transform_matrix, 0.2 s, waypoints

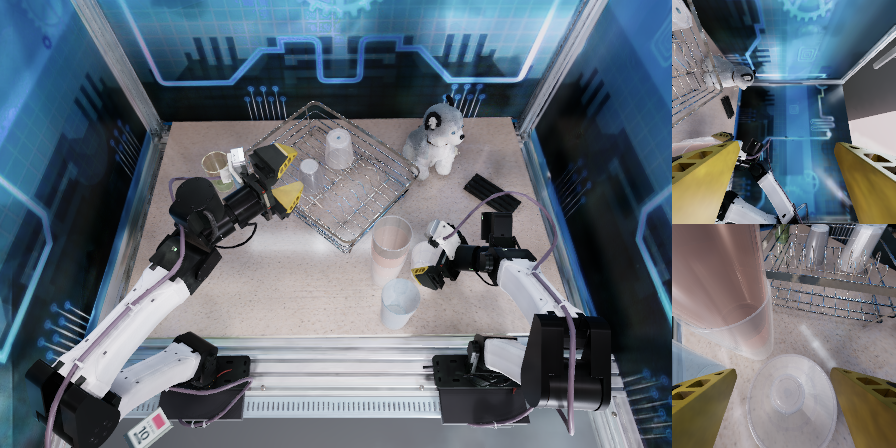R 247 -197 102, 38 70 -60, 88 -47 0, 92. L 276 81 385, 64 -77 2, -1 2 100, 92. Camera -173 3 961, 51 1 -86, 0 -100 -1
right matrix: 0.283 0.882 0.378 0.247 0.531 -0.472 0.704 -0.197 0.799 0.002 -0.601 0.102; gripper: 0.092
left matrix: 0.766 -0.012 0.642 0.276 0.642 0.017 -0.766 0.081 -0.002 1.000 0.020 0.385; gripper: 0.092

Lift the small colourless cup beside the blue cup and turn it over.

right matrix: 0.290 0.872 0.394 0.253 0.533 -0.489 0.691 -0.199 0.795 0.010 -0.607 0.087; gripper: 0.093
left matrix: 0.702 -0.024 0.712 0.297 0.712 0.020 -0.701 0.075 0.003 0.999 0.032 0.390; gripper: 0.093
